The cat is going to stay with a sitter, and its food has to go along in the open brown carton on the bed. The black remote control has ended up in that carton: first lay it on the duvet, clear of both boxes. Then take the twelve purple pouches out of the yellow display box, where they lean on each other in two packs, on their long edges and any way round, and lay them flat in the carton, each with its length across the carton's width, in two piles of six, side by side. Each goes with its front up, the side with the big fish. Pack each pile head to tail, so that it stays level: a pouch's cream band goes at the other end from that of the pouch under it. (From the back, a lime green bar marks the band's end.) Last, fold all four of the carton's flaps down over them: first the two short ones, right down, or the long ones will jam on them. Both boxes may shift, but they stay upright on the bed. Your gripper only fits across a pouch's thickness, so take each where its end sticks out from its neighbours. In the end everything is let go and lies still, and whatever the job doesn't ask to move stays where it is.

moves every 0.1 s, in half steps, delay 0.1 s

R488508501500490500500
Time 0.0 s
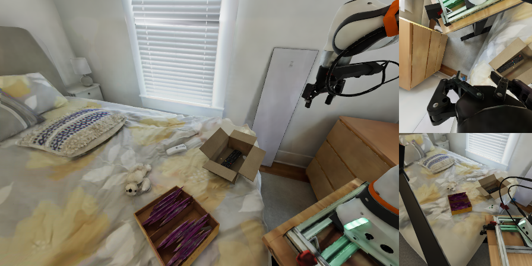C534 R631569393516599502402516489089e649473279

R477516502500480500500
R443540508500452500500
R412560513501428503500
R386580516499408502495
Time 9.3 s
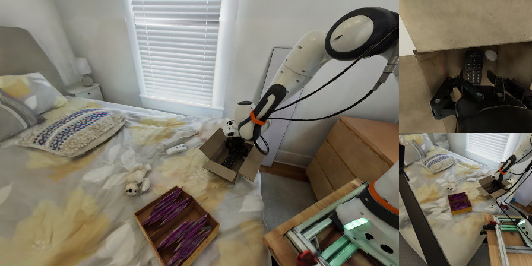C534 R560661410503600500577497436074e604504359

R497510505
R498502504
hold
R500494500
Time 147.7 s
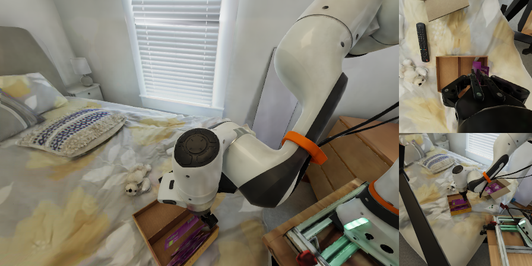C534 R504619306504598520566513426014e594491330

R612406617528534507490e633390404
R631446657533550509490
R637474684537562511490
R639488696538570514490
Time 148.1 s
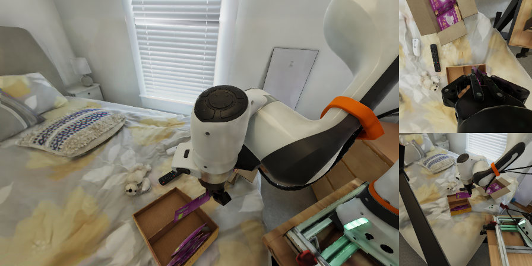C534 R517608321507595530551523417014e608479322

R638494698540574513490
R633492693540574513490
R630490692544574510490
R629490689544572506490
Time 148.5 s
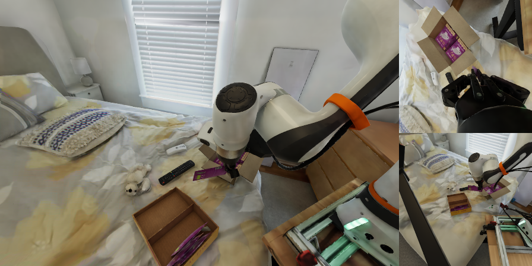C534 R533609347517590540517537409014e615475319

R629488689546572502490
R628488686545572499490
R627490683543574494490
R620494683541574493490
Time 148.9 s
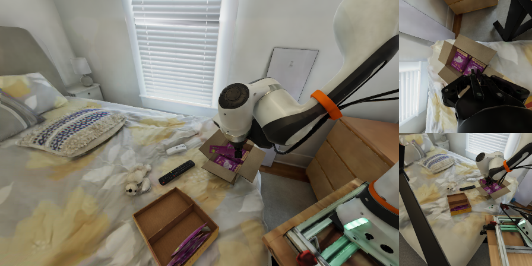C534 R552607373535581547486554417014e617476324

R607508674536570491490
R597522667534566490490
R572552631527550491490
R552578599521538493490
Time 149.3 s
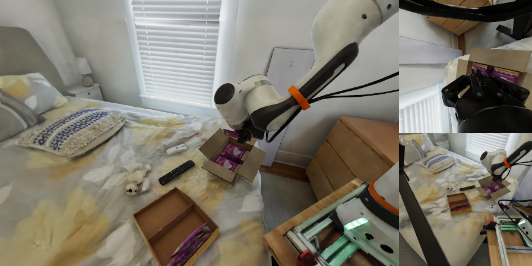C534 R567609395554573543465565433014e614480334

R530576561516522494490
R517562539513512495490
R508532529512506497490
R507506526514504498490
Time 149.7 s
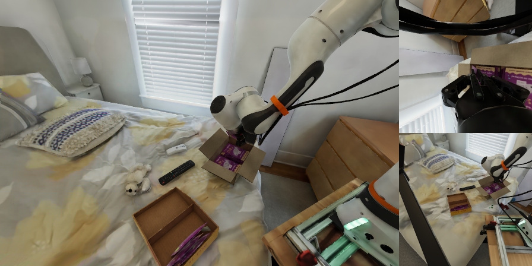C534 R569620399559571538460567437014e610487344

R507490526514502498490
R509484527514500498490
R512484526514500498490
R515486525512500497490
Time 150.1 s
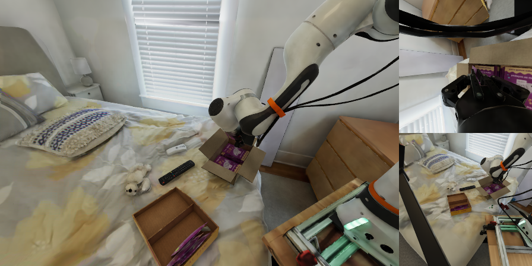C534 R569621400559571539460568438014e609489345

R513488520510500498490
R510490511507500499490
R506492505
R504494502
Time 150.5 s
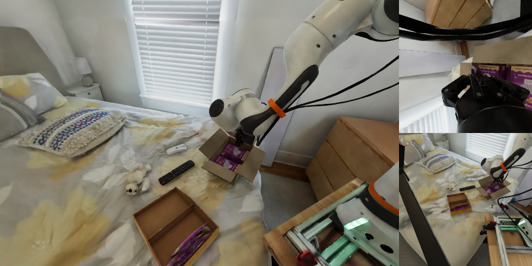C534 R570620403560569542460570441014e609489345

R503494499
R504496497
R504496497
R504498497
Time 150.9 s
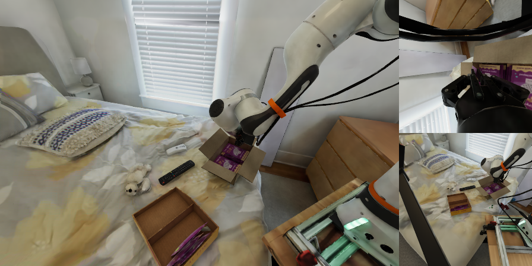C534 R570620403560568542460571442014e609489345

R504500495
R504500495
R504502497
hold
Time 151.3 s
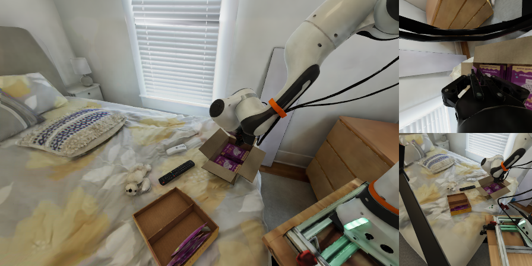C534 R570620403560568543461571442014e609488345

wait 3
R497516501501502498490
R496532503504502495490
R496564503504502495490
R496592500504502495490
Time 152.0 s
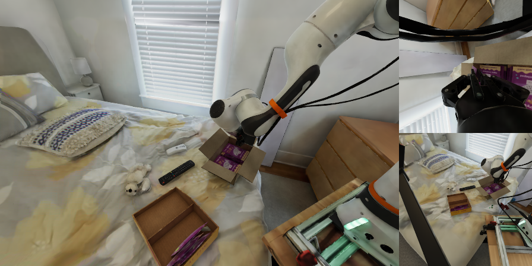C534 R571620403560567543461572442014e608489345

R495594497
R492584498
R487560505
R483536507
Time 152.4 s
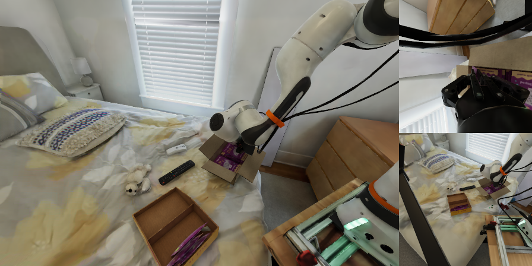C534 R573631401562565544463574443014e604494349

R481522511
R482516509
R483516507
R486516506
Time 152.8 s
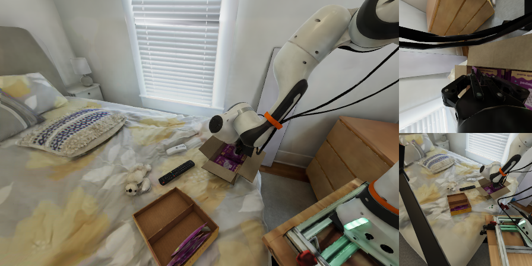C534 R572632401562565544463574444014e603496350

R488516506
R491514505
R495510502500502500530
R497504501500500500530
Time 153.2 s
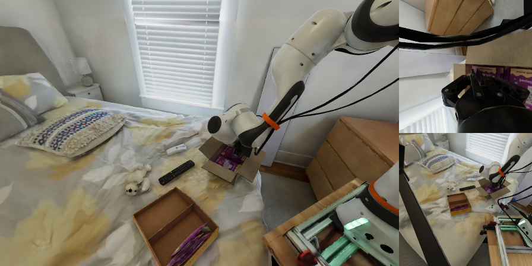C534 R571634402562566543462573444014e603497351

R500500500500500500530
R502496501500500500521
R503496499500500500512
R503496499
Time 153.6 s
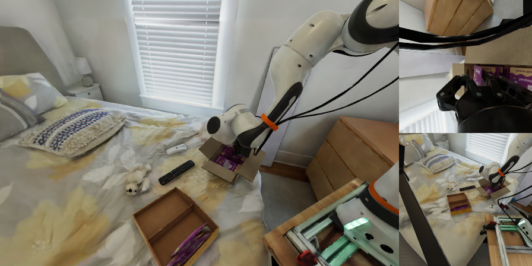C534 R570635402562566543461573444044e602498352

R503496499
R503496499
R503496499
R503496499
R503496499
R503496499
R503496499
R496484489
R490472480
R489438477
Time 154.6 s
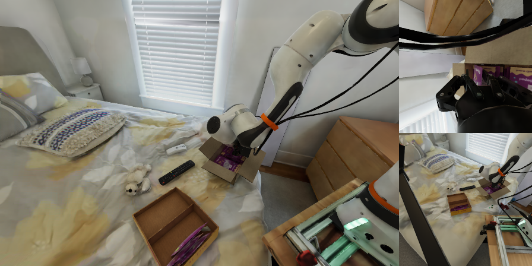C534 R570634403561566544461573444044e603497350

R490408471
R486394455494494499500
R485392444490486502500
R465422403482468505500
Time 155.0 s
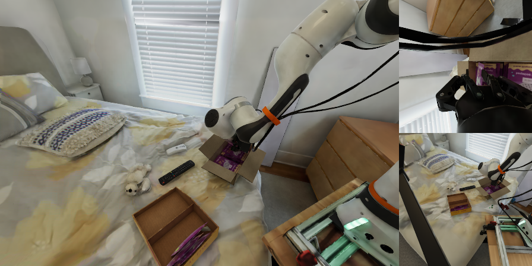C534 R566624401560566545462574444044e604492346

R450454369476452508500
R433486339468438511500
R427504325465432512500
R426508322463430509500
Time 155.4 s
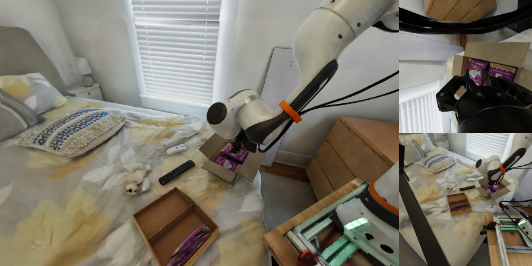C534 R554617381543574552476564427044e609483335

R424508326463430507500
R421508328462428504500
R417508331462428501500
R415508330461428497500
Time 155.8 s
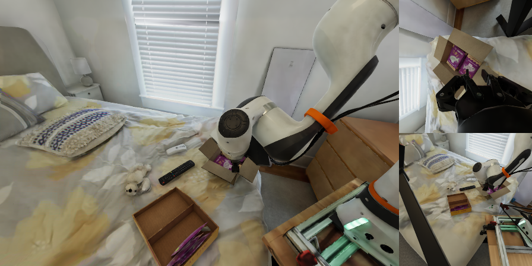C534 R540619355521584550504550414044e610479327

R413508331462430495500
R409510329462430491500
R404514327461430488500
R402528330462432486500e436542527
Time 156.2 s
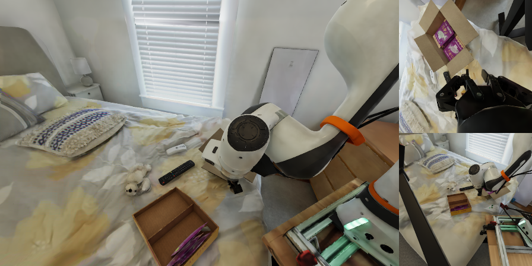C534 R530619334509590543533538414044e609479324

R399542336461436484500e418560540
R419570370467452486500
R436594402473466487500
R455594445480482490500
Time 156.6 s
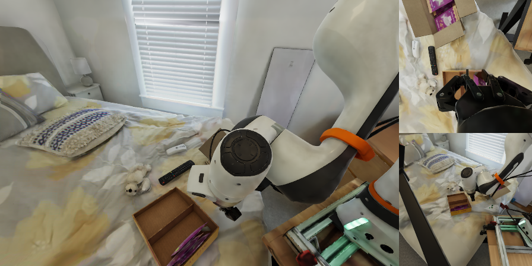C534 R518624311503595532562524425044e600485326

R467584473485490495500
R473558487488494497500
R473532491491496500500
R475514492495496502500
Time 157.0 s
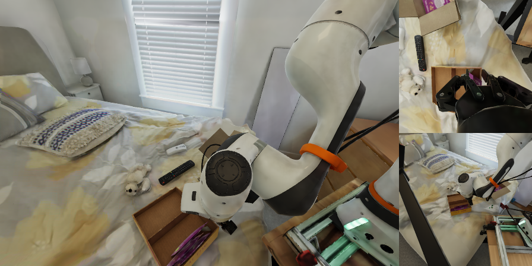C534 R517634309506596528565518426044e593491330

R476506490496496503500
R478504491496496503500
R479504492
R483506494
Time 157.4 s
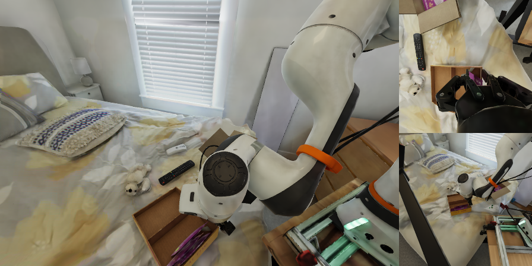C534 R515633308505596528565518427044e592493331

R489508495
R495508497
R499504497
R500502500
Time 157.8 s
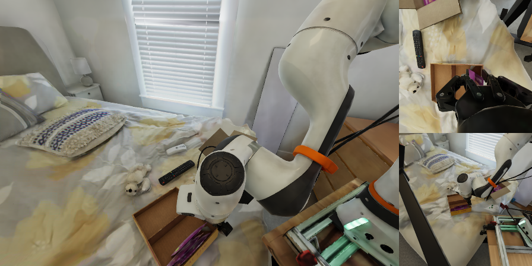C534 R514635307504596526566517427044e591493331

R500498500
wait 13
R498510499
R495522497
R492540498
R487556498
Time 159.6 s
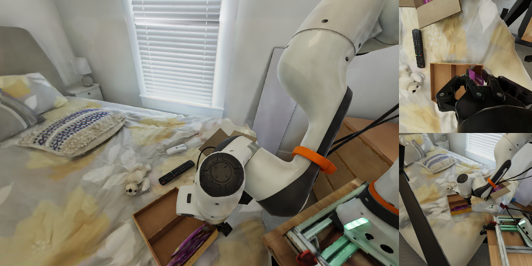C534 R514635308504596527567518428044e590494331

R485566499
R483572498
R484564497496504500500
R485552495496506500500
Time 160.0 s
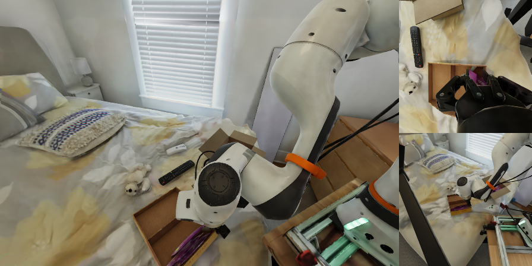C534 R512642309504596528568518429044e587498332

R483530498496506500500
R483512503497506501500
R481502507499504502477
R485498508497504501477
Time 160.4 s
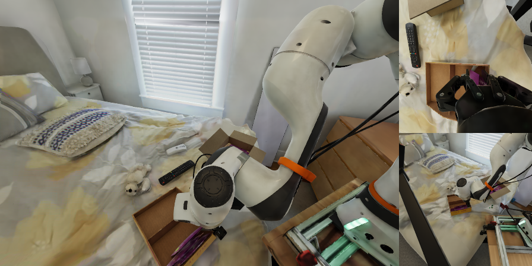C534 R510644309503596527567518428041e585500333

R490502506498504499480
R497504505498502499490
R491506491
R481506480
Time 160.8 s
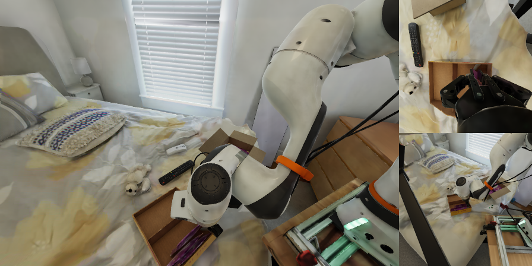C534 R509643310502596527567519428021e585500333

R476506475
R478508472
R488510479498504495479
R496514485499504493479
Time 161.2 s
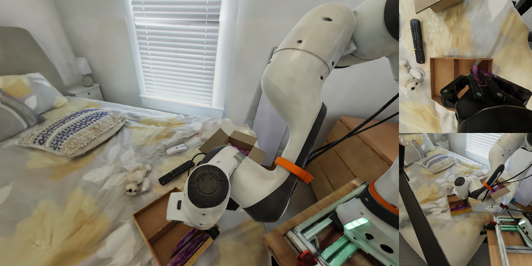C534 R505642307500596527567520429020e584501332

R502514492497506492482
R503514493496506494490
R503514493496506494491
R503514493496506494491
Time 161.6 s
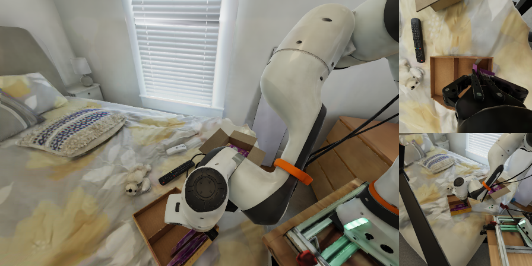C534 R505642307501596528567520429009e583501331

R503514493496506494491
R503514493495504496491
R504512491
R504512491
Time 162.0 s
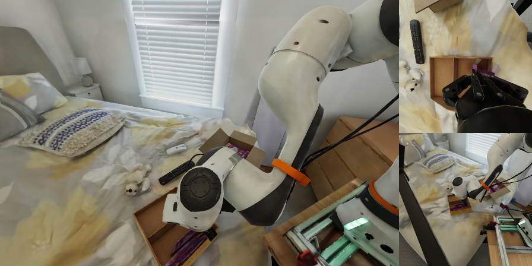C534 R505642307503596528566519427009e583502331

R504512491
R507494490
R509476491
R518424486
R524374487
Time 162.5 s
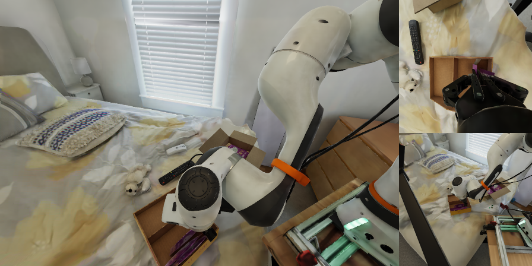C534 R505641305505597526565516426009e585500332

R535330492
R550302502506498501491
R574324540503512495491e634368438
R593358574499524488491e633384442
